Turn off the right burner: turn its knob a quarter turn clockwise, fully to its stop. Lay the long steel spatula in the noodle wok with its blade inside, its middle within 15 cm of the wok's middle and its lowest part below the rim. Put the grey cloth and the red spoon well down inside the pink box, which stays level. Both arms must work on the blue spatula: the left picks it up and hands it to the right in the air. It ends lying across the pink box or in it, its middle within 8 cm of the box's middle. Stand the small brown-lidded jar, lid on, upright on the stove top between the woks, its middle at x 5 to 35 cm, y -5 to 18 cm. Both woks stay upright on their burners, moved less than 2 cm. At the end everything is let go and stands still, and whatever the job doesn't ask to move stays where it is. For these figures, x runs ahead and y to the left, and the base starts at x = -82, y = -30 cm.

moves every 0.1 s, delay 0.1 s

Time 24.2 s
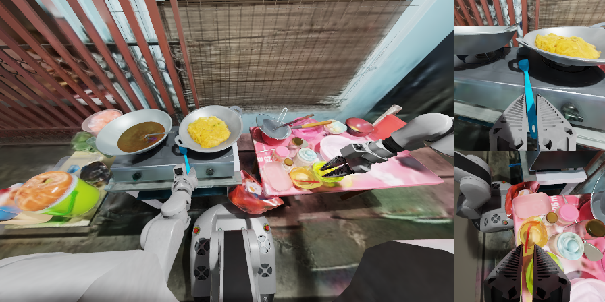C553 R621645321469595509510494599028e634553231 L448655332481561577597500524026e451587184 E500554

hold
hold
hold
L500500500500500500495
L500500500500500500495
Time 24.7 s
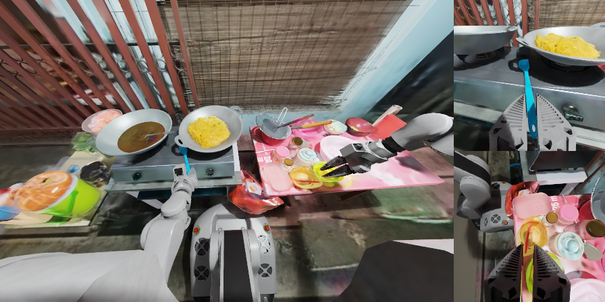C553 R621645321469595509510494599028e634553231 L448655332481561577597500524024e451587184 E500554

L500500500500500500490
L500500500500500500490
L500500500500500500490
L500500500500500500495
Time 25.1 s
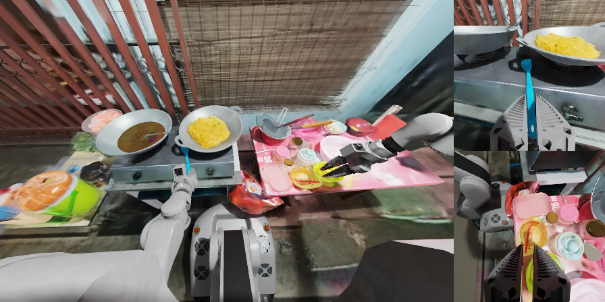C553 R621645321469595509510494599028e634553231 L448655332481561577597500524021e451587184 E500554

L500500500500500500495
L500500500500500500495
L500500500500500500505
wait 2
L501496494
L502492488
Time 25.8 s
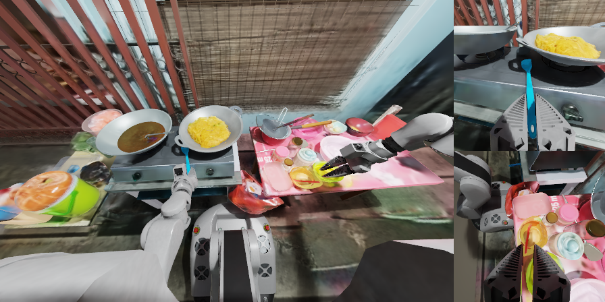C553 R621645321469595509510494599028e634553231 L448655332481561577597500524021e451587183 E500554

L503489479
L503487473
L503488462
L503490454
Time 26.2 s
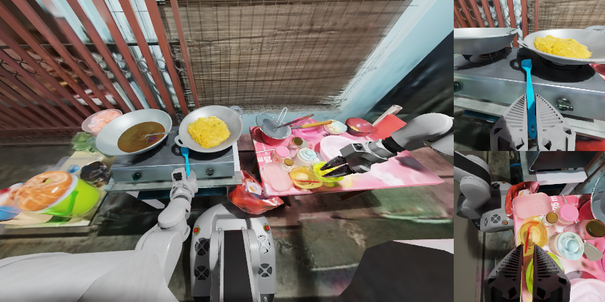C553 R621645321469595509510494599028e634553231 L450651324481561577597500524021e451580176 E500554

L503491448
L503491447
L499483454
L495474460
